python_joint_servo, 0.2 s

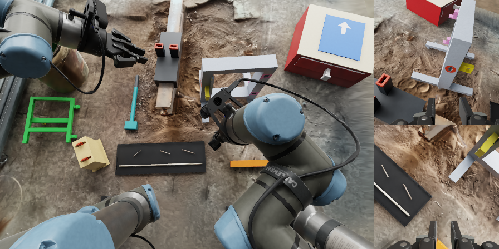R joints -44 -54 -128 -75 89 -2, 307 -126 255, 18 15 -97, 74 -67 4, 20. L joints -65 -86 -103 -93 45 95, 512 131 321, 15 -73 -67, -92 -35 17, 32. Camera 159 -57 831, 27 6 -96, 8 -100 -4
right.servo_j([-0.761, -0.951, -2.242, -1.308, 1.556, -0.030])
right.gripper.move(0.020)
left.servo_j([-1.135, -1.504, -1.806, -1.622, 0.781, 1.650])
left.gripper.move(0.032)

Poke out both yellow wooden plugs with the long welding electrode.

right.servo_j([-0.601, -1.030, -2.320, -1.221, 1.580, -0.122])
right.gripper.move(0.019)
left.servo_j([-1.224, -1.710, -1.736, -1.669, 0.621, 1.944])
